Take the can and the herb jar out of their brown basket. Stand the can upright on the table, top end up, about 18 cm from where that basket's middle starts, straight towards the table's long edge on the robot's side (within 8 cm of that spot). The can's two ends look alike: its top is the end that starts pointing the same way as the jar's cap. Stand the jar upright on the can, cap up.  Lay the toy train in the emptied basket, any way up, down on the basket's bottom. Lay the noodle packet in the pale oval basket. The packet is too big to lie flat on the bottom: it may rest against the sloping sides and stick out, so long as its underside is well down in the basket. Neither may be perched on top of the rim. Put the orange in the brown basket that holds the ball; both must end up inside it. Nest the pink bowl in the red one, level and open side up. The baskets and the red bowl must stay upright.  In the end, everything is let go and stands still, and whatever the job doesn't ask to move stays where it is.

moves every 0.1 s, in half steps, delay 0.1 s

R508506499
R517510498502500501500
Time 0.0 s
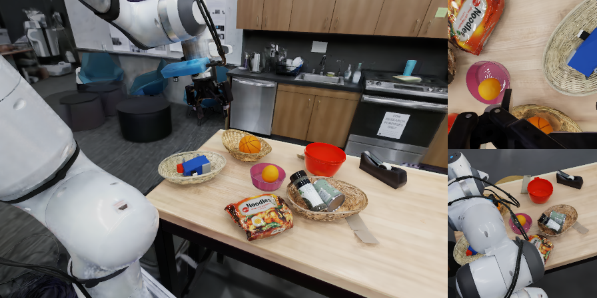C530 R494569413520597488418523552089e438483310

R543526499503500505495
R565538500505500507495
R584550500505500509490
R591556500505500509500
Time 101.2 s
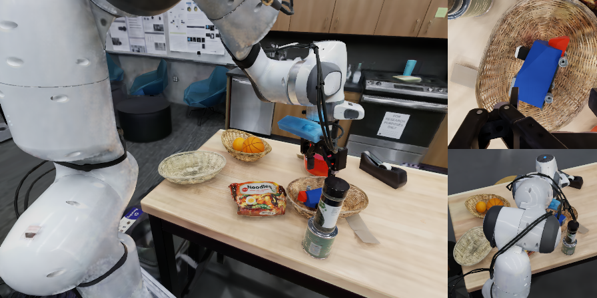C530 R570598383514598488460517590076e470486329

R398496475479466482495
R410496474480470483500
R405498473479470482500
R402498470477468481500
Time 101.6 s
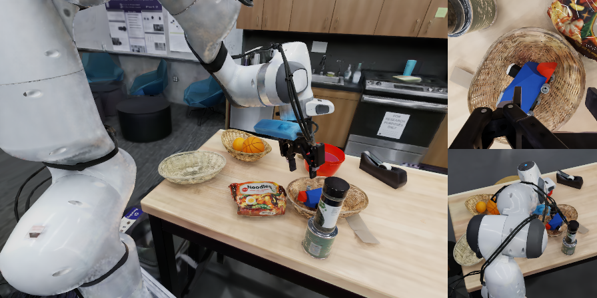C530 R558598384523596482450528582071e457484330

R415500471480472483500
R409502471479470482500
R408502470478470479500
R418504470480474481500e395510480
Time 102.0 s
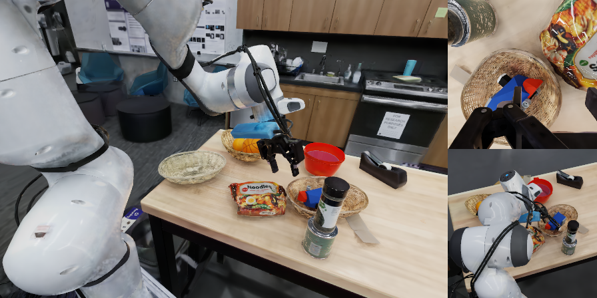C530 R545598384533592478442538572071e444483329

R414506469478472479495e388514474
R411506470478472479495
R425508471481476482500
R421510470481476479500
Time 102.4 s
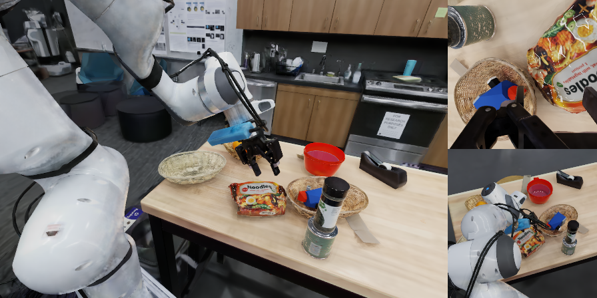C530 R533599384544586475435550558066e432485327

R421512470480474478500
R429514469481476479500
R435516469481476479500
R446516468483478480500
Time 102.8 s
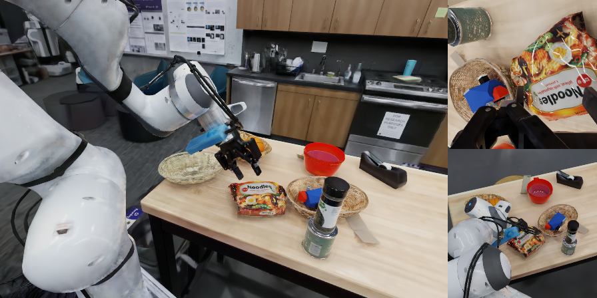C530 R521601384554580475433559545066e421487323

R455516470484480482500
R463516472486484486500
R476518472487486487500e466516482
R483518473489488488500
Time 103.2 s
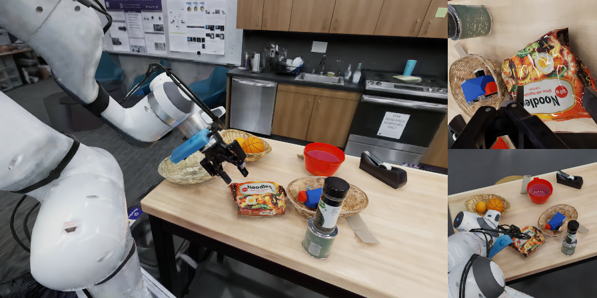C530 R513603384562574476433567533066e414490319

R489520473489490488500
R491522474489490491500
R494518476491492492500
R499520476492492491500
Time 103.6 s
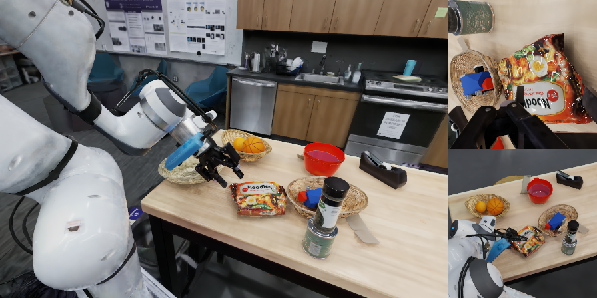C530 R510605383567570477434571526066e412491318

R505520475492494491500
R508518475494496492500e494504510
R512514473494498495500e495502509
R512510476
